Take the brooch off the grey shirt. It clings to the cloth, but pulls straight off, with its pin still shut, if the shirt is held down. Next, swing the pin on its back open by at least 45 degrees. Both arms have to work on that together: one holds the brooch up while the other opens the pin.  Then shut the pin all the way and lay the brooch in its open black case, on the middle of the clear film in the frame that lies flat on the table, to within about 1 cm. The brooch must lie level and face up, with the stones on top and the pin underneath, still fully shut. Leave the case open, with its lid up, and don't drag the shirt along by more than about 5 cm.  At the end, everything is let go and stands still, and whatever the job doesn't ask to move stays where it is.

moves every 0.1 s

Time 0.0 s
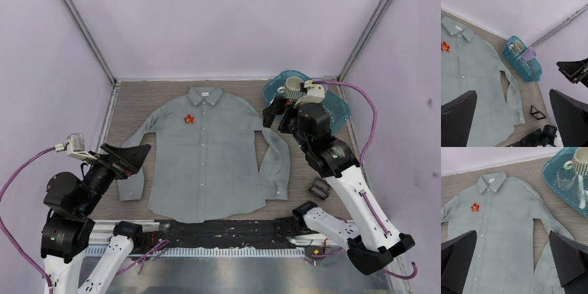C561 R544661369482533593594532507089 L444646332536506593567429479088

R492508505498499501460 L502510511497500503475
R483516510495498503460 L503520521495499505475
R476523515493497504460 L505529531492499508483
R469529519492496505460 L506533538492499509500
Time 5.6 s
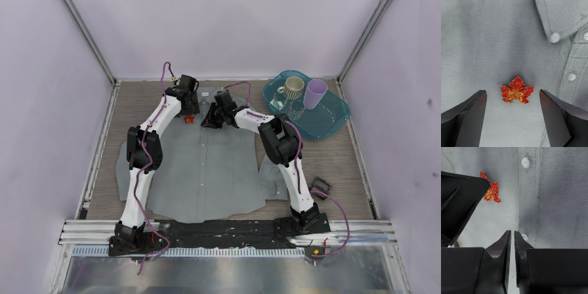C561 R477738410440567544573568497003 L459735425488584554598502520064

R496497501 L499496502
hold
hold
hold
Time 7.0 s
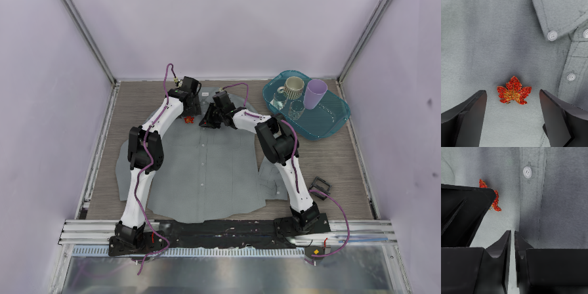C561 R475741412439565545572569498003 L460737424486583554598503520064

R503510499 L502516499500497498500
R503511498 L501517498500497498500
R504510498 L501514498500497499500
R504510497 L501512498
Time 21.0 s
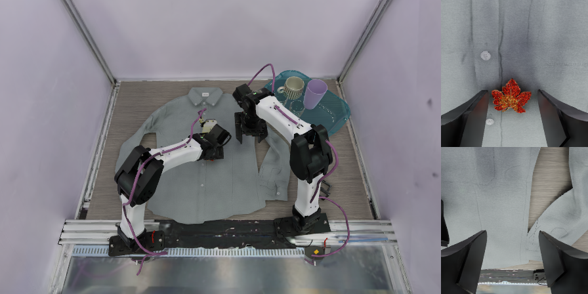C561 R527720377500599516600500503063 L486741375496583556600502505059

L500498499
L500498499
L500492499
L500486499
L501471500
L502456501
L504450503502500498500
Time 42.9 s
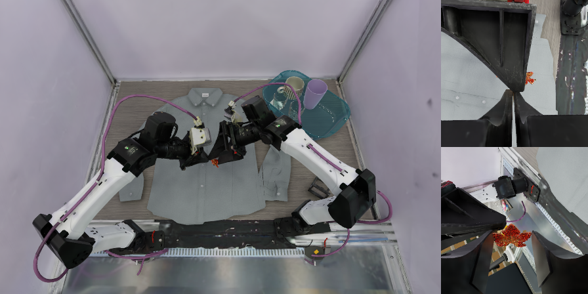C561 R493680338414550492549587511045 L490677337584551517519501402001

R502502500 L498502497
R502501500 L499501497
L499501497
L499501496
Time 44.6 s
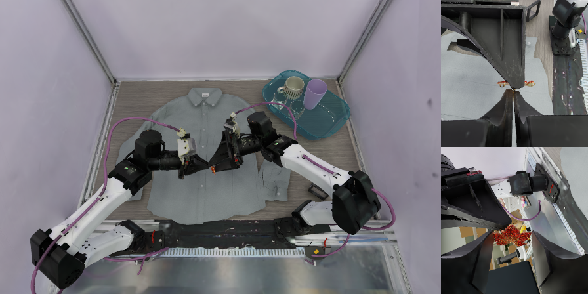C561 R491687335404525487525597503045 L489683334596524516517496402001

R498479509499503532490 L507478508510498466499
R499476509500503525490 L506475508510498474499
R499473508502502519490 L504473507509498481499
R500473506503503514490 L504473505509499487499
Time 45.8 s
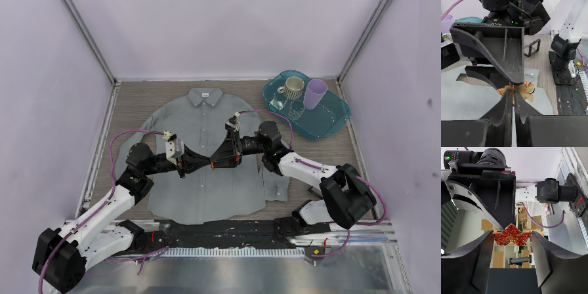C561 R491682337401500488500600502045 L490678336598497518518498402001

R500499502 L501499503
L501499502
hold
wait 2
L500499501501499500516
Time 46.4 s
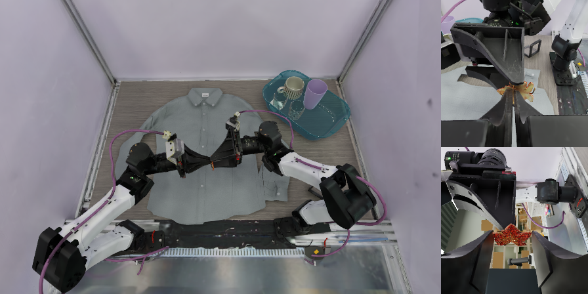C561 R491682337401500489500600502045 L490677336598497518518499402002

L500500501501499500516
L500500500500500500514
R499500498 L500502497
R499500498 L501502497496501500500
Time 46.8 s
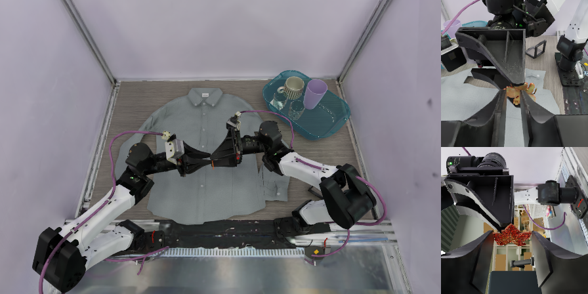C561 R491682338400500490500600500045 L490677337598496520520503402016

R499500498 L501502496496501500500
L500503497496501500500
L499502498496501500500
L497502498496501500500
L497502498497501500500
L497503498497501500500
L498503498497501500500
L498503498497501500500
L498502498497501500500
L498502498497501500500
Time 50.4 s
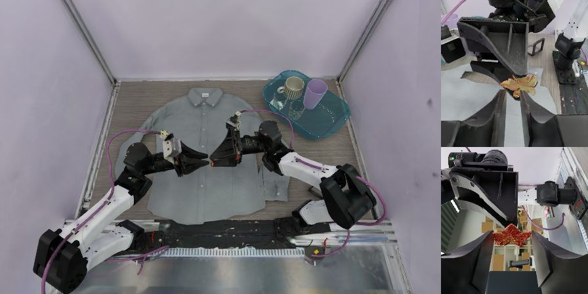C561 R491682338400500490500600502045 L488678338598497520520499402016

R521500502 L484497493
R534501505499502495490 L484496492502503500500
R544504504498503490490 L485497492501503500500
R537508500496502489490 L491499493500503500500
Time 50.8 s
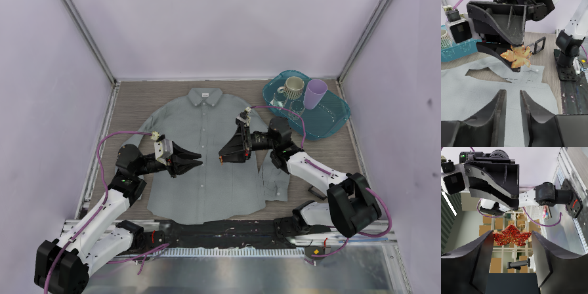C561 R500679341400502495502600504045 L482677337598496521521500402016

R538514498494503486490 L490501492500503500500
R539522496491503482490 L488501492499503500500
R538526496490503482490 L488500493
R543527492490505480490 L487498493500501500500
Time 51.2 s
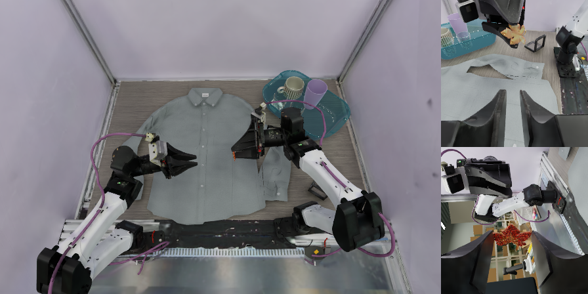C561 R510679344401515502515599504045 L479678336598496521521501402016

R545532485488504478490 L486498493499500500500
R537529482488502482490 L488499495
R540529481488503481490 L488499496499498500500
R542532481488505479490 L489500497498497500500
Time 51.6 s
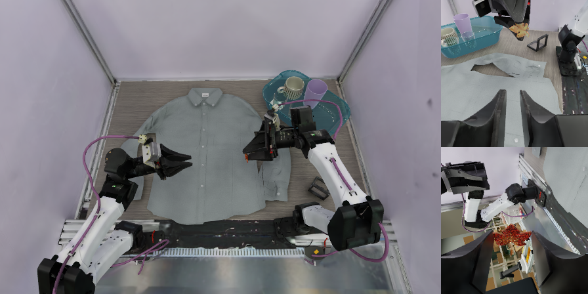C561 R521683344405532508532595499045 L475677336597496524524502403016

R535527483489504483490 L491501497497498500500
R537526481489504482490 L491500498498497500500
R539525480488504481490 L491501499498497500500
R534520484489504484490 L493501499498497500500
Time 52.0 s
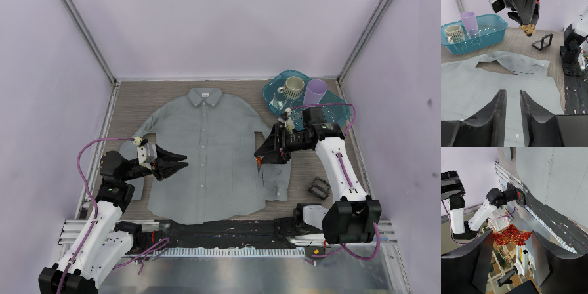C561 R531689344414549513548587491045 L471677336596496528529502404016

R536521483489505483490 L492501500498496500500
R538521480489505482490 L492499500498496500500
R532517482490505486490 L492500501498496500500
R535517483489505484490 L492500502498495500500
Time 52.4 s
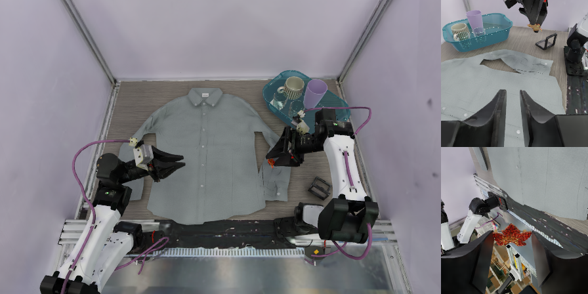C561 R542694343424563518561578485045 L469676335595496532532502405016

R537519481489505483490 L491500502498494499500
R531515483490504486490 L493500502498495499500
R534517482489506485490 L492501504498494500500
R536517481488505484490 L491500505498493500500
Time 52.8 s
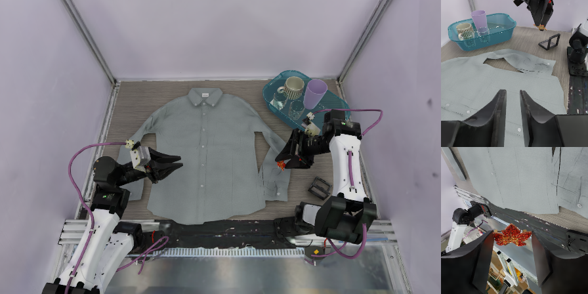C561 R552698343437575520572566478045 L467676335593496535536502407016

R530514483489505487490 L492500505498494500500
R534515483489506485490 L491498505499493499500
R535517481489506484490 L491498506499493500500
R529514482489505487490 L492498505499494500500
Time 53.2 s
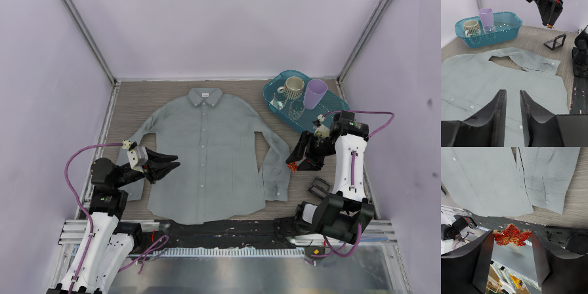C561 R562702342452585522580552470045 L465676336591496540540502409016

R532515482489506486490 L491498505499493500500
R535516482489506484490 L491497505500492500500
R530513483490506487490 L492496505501493499500
R533515483490507486490 L491496505501493499500
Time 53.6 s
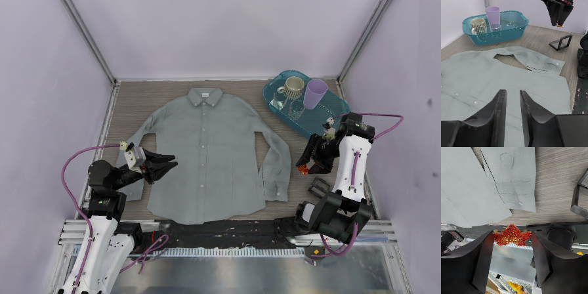C561 R571705341468592520584538462045 L463675336589496545545501411016

R536517484491507484490 L490497507500492500500
R531515486492506487490 L491498506500493500500
R534518486491506486490 L491498505499493500500
R533520485490506486490 L491497505500493500500
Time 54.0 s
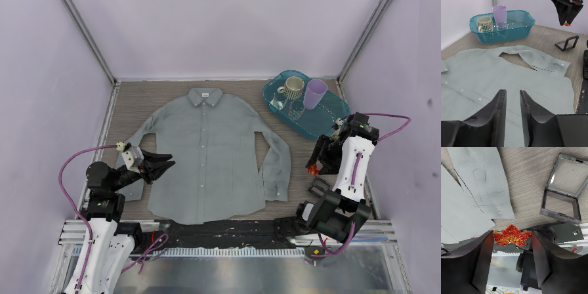C561 R581708341484597521586524455045 L461675337587496550550500413016

R531521484490506487490 L491496505500493500500
R528522485490505489490 L492495504501494500500
R524521486491504491490 L494495504501495500500
R521520486491504493490 L494495504502496500500
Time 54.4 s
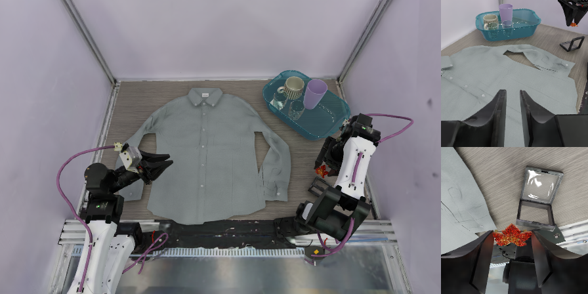C561 R590712341498598518586511450045 L459676337584497553553499415016

R517518486492503495490 L495494504502496500500
R514516486492502497490 L495494504502496500500
R510515486493502498490 L496494503502497500500
R508515486492502499490 L496494503502497500500
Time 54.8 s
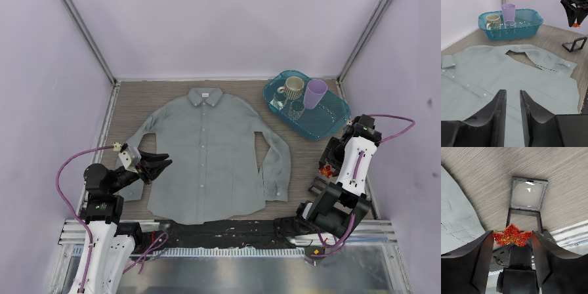C561 R595714341504598517585506447045 L458675338583496555555500416016

R506514485492502499490 L496494503502497500500
R507514485492502499490 L497494502502497500500
R506514484493502500490 L497494502502497500500
R503513484493501501490 L497494502502497500500
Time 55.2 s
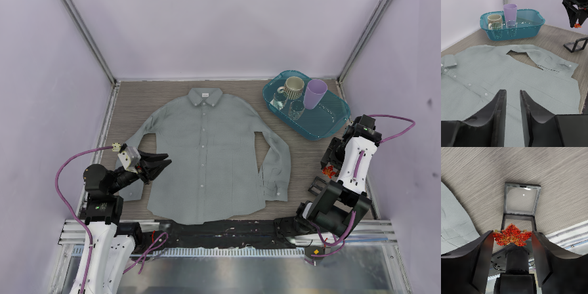C561 R597715341508598517584503446045 L458675338583496556556500417016

R500511484493501502490 L497495503
R497510484493500502490 L498495502
R496510484493500503490 L498495502
R496510483493500503490 L499495501
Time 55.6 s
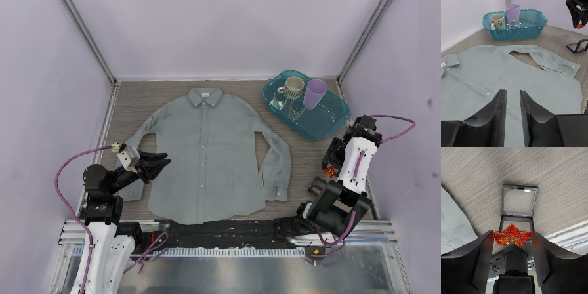C561 R598715341509598517584502446045 L457675339582496558558500418016

R496510483493500503490 L500495500
R496508485493500503490 L500495500
R497504489495500502490 L500496500
R497502492496500502490 L501496499
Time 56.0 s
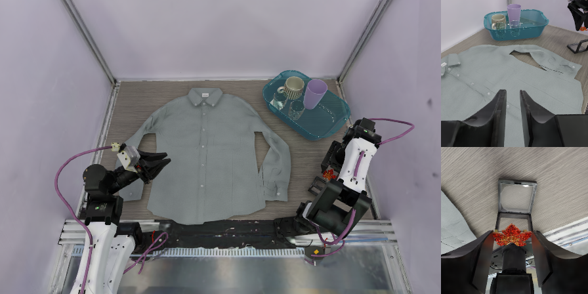C561 R598717339507599513584501446045 L457675339581496558558500419016

R497501494497500502490 L501496499
R498501496 L500496499
R498500498 L500497499
hold
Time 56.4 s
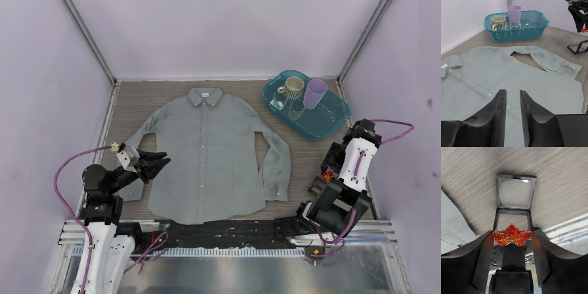C561 R597718337506599510584501446045 L457674339581496558558501419016

hold
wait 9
R501512500
R502524499
R502535498
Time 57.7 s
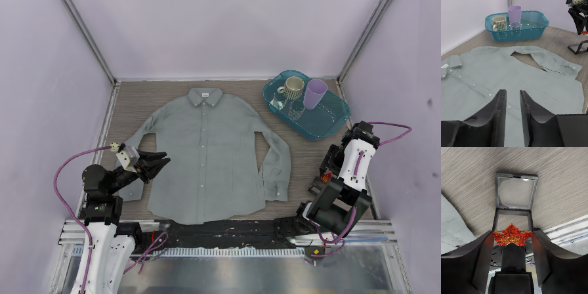C561 R596721336505600508584501445045 L457674339581496558558501419016

R505537500
R507526505504500497490
R509523508504499497490
R508521509504499497490
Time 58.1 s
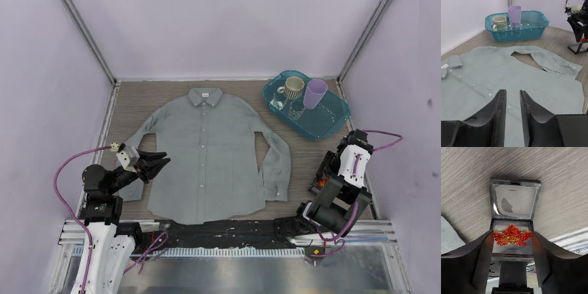C561 R596730335504600508584501445045 L457674339581496558558501419016

R507522507503499497490
R505519505503500498490
R506515505503500498490
R506513506503500498490
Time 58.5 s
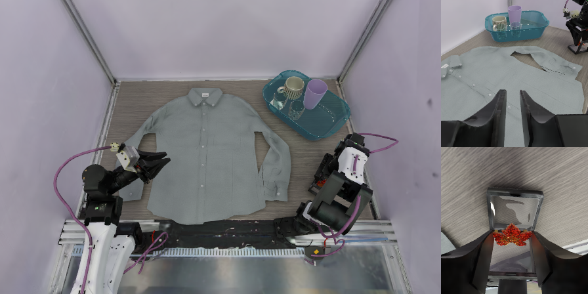C561 R596735335505600509584501445045 L457674339581496558558501419016

R505513505502499498490
R504513504
R503509503
R503509503
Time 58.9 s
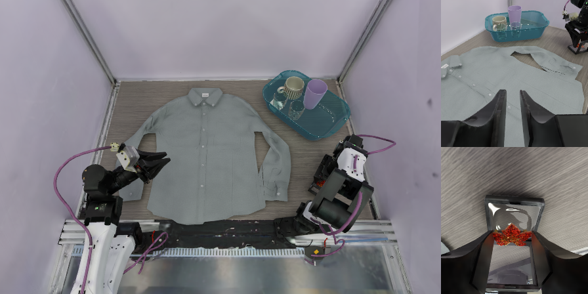C561 R597738335505599509583501445045 L457674339581496558558501419016

R503509503
R503509503
R503506503
R503504503
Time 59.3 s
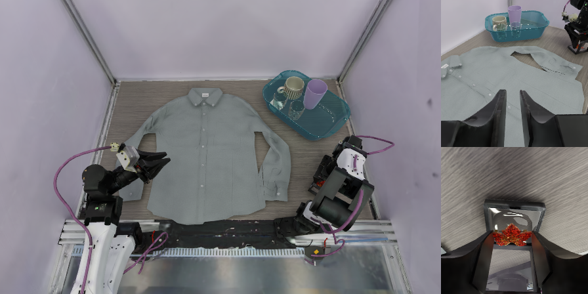C561 R597740336505599509583501445045 L457674339581496558558501419016

R502503502
R502503501
R502503501
R502502501
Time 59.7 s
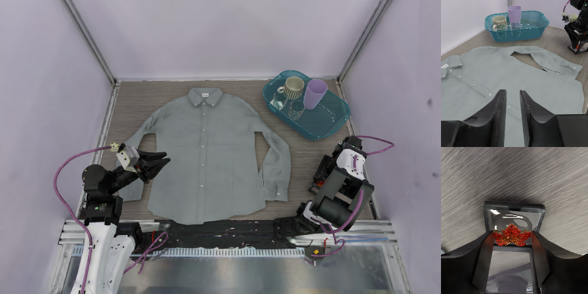C561 R597740336506599510584501445045 L457674339581496558558501419016

R502501501
hold
hold
hold
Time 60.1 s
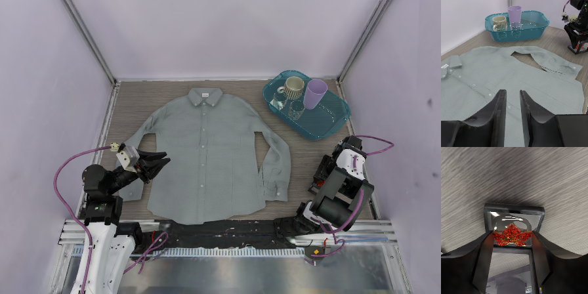C561 R598740336506599511584501446045 L457674339581495558558501419016

hold
R499503498
R498505497
R498505497
R499502499
R499502499
R499502499
R499502499
R499502499
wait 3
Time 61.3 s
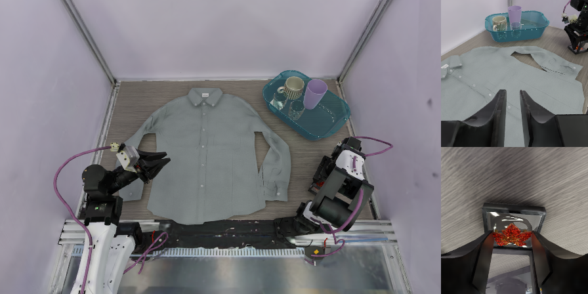C561 R597741336506599510584500446045 L457674339581495558558501419016

R499500499500501500514
R499499499500501500509
R499498499500501500508
R500497499
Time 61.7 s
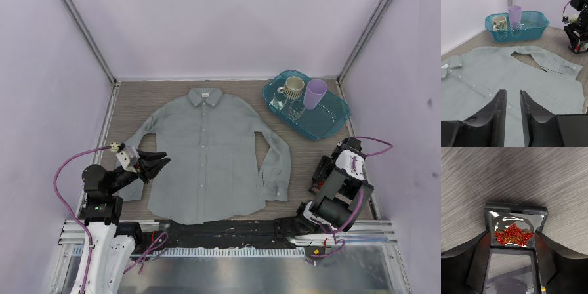C561 R597741336506599511584501446053 L457674339581495558558501419016

R500488500
R501479501
R503458503
R505439507
R499426505
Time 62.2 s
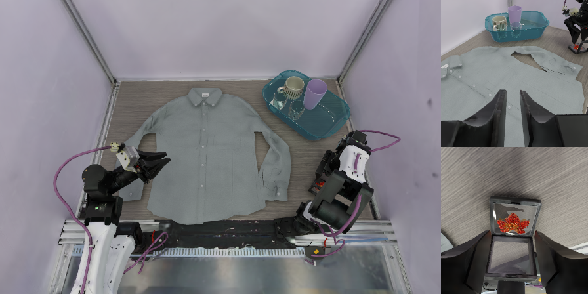C561 R599731339508599513584500446053 L457674339581495558558501419016

R490423498
R484447490496501503500
R484470486495501504500
R485490486494501504500
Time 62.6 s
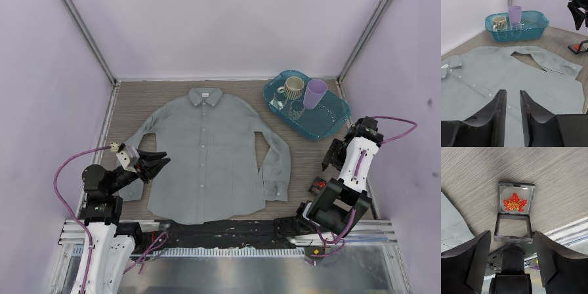C561 R599716339508599513584500446053 L457674339581495558558501419016

R489494490496501503500
R492494495
R494494497
R496494499
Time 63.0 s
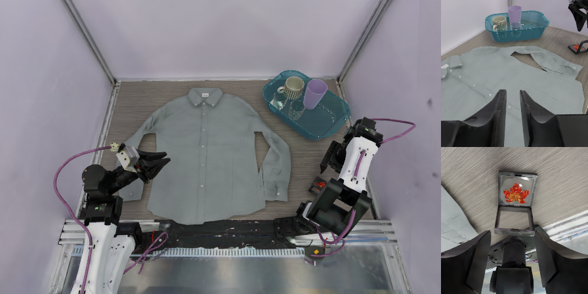C561 R597716337506599510584501445053 L457674339581495558558501419016

R498494500
R500495502
R501497502
hold
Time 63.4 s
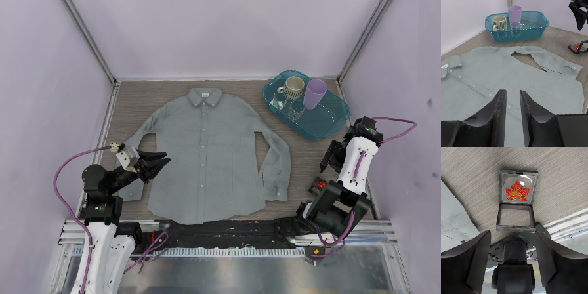C561 R596714337506599511583501445053 L457674339581495558558501419016

hold
hold
hold
hold
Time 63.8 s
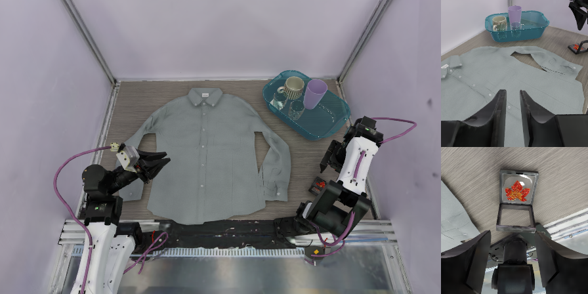C561 R596714337506599511583501445053 L457674339581495558558501419016

hold
hold
hold
hold
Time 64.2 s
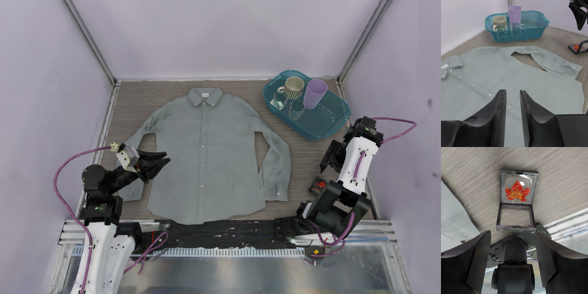C561 R596714337506599511583501445053 L457674339581495558558501419016

hold
hold
hold
hold
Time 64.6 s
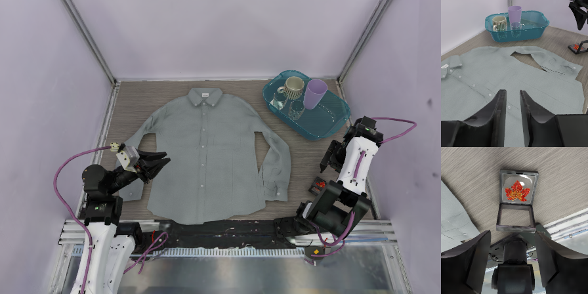C561 R596714337506599511583501445053 L457674339581495558558501419016

done
